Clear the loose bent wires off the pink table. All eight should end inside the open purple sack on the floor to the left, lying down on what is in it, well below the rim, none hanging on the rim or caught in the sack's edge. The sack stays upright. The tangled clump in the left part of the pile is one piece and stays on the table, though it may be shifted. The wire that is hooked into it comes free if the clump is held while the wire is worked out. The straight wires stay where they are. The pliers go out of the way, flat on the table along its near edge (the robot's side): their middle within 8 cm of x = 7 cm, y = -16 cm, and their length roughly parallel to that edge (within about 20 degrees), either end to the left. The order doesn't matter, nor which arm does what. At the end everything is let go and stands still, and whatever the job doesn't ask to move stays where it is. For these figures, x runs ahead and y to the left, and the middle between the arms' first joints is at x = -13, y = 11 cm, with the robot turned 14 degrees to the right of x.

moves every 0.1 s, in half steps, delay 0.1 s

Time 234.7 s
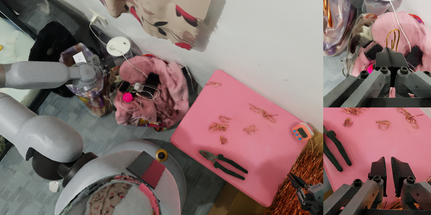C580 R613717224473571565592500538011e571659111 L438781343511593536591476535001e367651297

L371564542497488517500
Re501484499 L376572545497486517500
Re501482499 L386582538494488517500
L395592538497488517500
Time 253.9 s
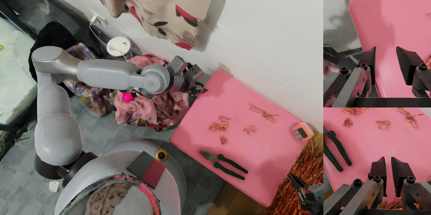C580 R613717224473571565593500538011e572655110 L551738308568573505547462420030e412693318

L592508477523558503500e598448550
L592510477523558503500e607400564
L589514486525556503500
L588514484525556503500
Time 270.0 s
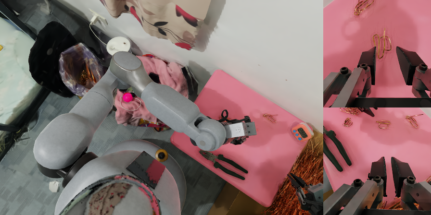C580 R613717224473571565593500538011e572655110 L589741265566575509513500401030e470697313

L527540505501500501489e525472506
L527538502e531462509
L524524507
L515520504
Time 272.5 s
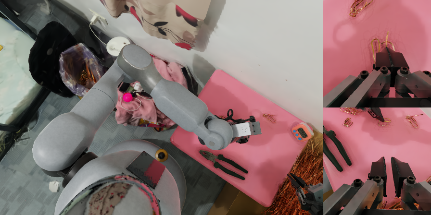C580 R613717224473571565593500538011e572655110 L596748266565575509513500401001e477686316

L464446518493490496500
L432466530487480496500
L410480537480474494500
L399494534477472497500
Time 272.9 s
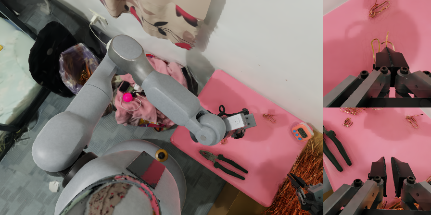C580 R613717224473571565593500538011e572655110 L586740272566574512525493404001e469683321

L402492534479472495500
L402490531477474494500e384534507
L399494537477472494500e377532500
L400492535477472494500
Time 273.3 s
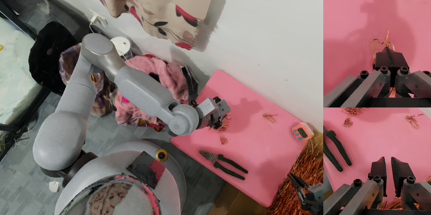C580 R613717224473571565593500538011e572655110 L566739281566574514545477414001e446688325

L402492537479472495500
L425490529485478496500
L443492516489486497500e427506485
L472494505494494497500e461508488
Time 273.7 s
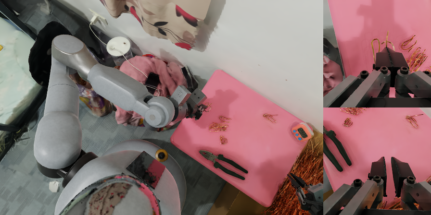C580 R613717224473571565593500538011e572655110 L548738289565574517559465428001e425688324

L492498500
hold
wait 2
L476498510493490498500
L452498522486480497500
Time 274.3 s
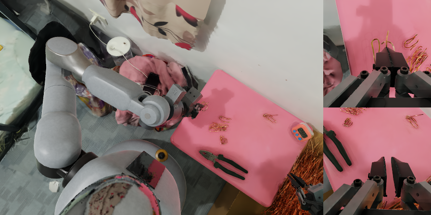C580 R613717224473571565593500538011e572655110 L545738290565574517561462430001e418689322

L416508543482466498500
L392516555477454500500
L382528559482454504500e385474453
L386534558487460507500e396470450
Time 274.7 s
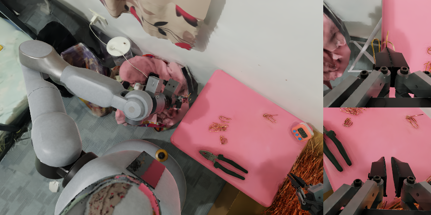C580 R613717224473571565593500538011e572655110 L527741300560577524577454456001e400684317

L386544558487464507500
L387546562490468507500
L384550565491464508500
L383552566489460508500
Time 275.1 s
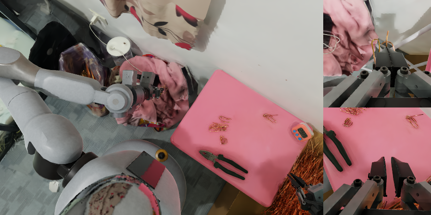C580 R613717224473571565593500538011e572655110 L506748311550581530586454478001e382675309

L383556563489460508500
L383554566490458510500
L379556562489460511500
L379556562490462513500
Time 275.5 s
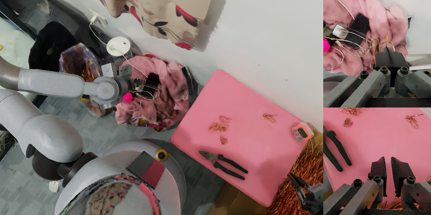C580 R613717224473571565593500538011e572655110 L480761325534587536591459512001e371662302

L376560559494474514500
L376560556498484516500
L371560553497486517500
L373560550496488515500
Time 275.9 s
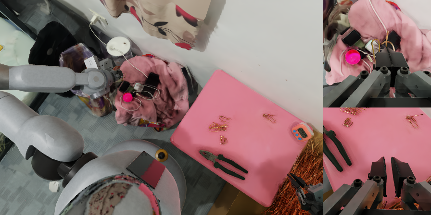C580 R613717224473571565593500538011e572655110 L456772336520591537590469529001e368654298

L369560552497488517500
L368560548497488517500
L369562546497488517500
L368562548497486517500
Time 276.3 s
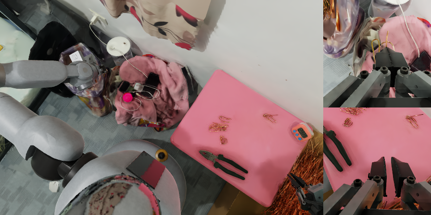C580 R613717224473571565593500538011e572655110 L434783344509593535591477536001e367650297

L376572545497486517500
L383580544497488517500
L393592539497488517500
L398600541497488517500
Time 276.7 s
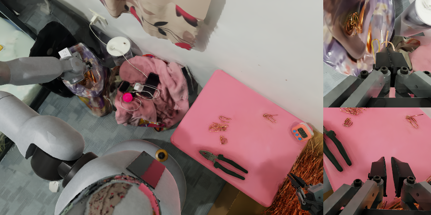C580 R613717224473571565593500538011e572655110 L408800353494594533589490545001e368657298

L413612534497492511500e514602492
L417616536500496508500e516612479
L423630527498496507500
L430632523498496507500
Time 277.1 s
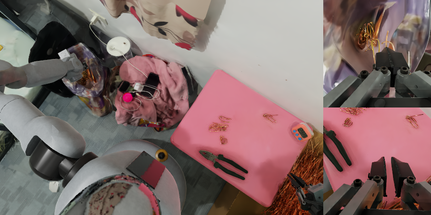C580 R613717224473571565593500538011e572655110 L394823359488594530588496547001e373677298

L450616526500496506500
L454606522500496506500
L464586521500496506500
L464570515501496507500
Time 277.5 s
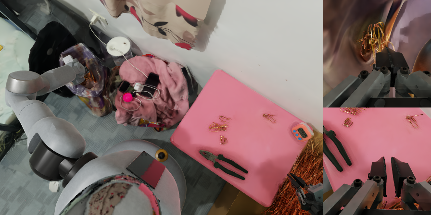C580 R613717224473571565593500538011e572655110 L388848362486595529588498548001e386699296

L469544517e554556489
L472530508
L479510507
L489502503
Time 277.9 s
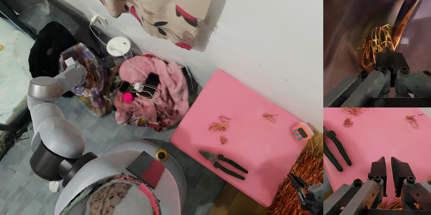C580 R613717224473571565593500538011e572655110 L385858364484594529587500549001e396710295

L497498503
hold
hold
hold
L500498500499500501530
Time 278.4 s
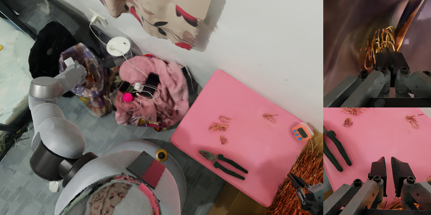C580 R613717224473571565593500538011e572655110 L384858364483594530587500549001e397711295

L500496500499500501530
L504482499499500499522
L503470497501500499506
L509440494
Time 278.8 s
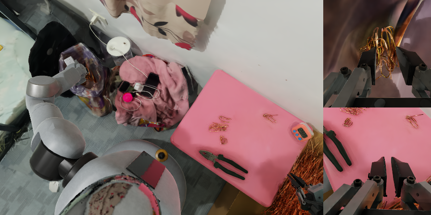C580 R613717224473571565593500538011e572655110 L384855365483594529587501550029e393707295

L523420483499502496500
L537390484500504494500
L546376475500502494500
L563374467500504492500e434390495
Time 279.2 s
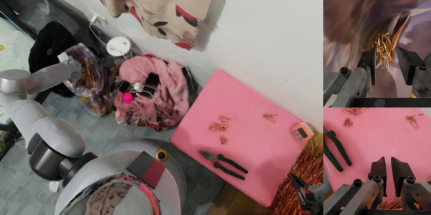C580 R613717224473571565593500538011e572655110 L384835364482594531586500550029e378690296

L571378464500504492500e451394495
L583384459500504492500
L590388460500506492500
L603400453500512486500
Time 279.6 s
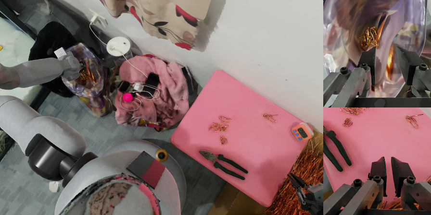C580 R613717224473571565593500538011e572655110 L396809358487594532587495550030e368667296

L610408452502514482500
L615420449502514484500
L621428449502514484500
L628436448502514484500
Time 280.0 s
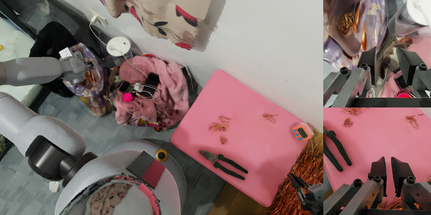C580 R613717224473571565593500538011e572655110 L417791350500594535590485542030e367652297

L627438452502512484500
L628440451503512483500
L625440454504512485500
L629442450502512484500
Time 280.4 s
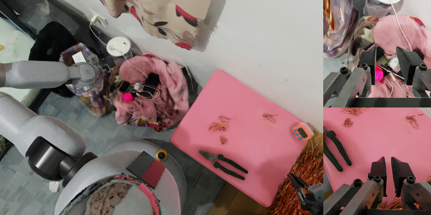C580 R613717224473571565593500538011e572655110 L439779343511592537591476535030e367650297

L631442451502512484500
L628442454504516485500
L628442454504522485500
L628442454507532487500e511590492
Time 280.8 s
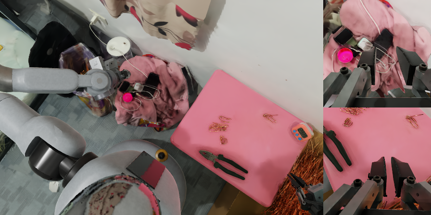C580 R613717224473571565593500538011e572655110 L468766333525589538591465523030e368662297

L628442454510540490500e520600492
L622446451510542490500
L625442457511542489500
L624448455510542490500
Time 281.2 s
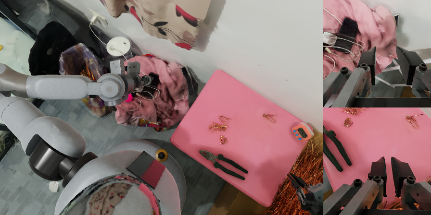C580 R613717224473571565593500538011e572655110 L494755324542584534590457493030e374681297

L624450455513542490500e569594511
L625456457513542490500e580592511
L625462457511542492500
L625468459514542495500
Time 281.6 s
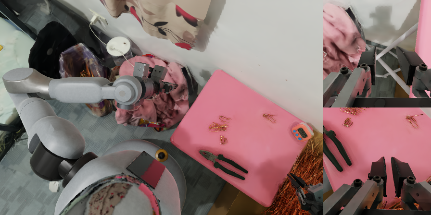C580 R613717224473571565593500538011e572655110 L518745315556578527581454465030e386697300

L626476458517542495500
L626484458521542496500e614542526
L627490455527544499500
L627496452528542500500
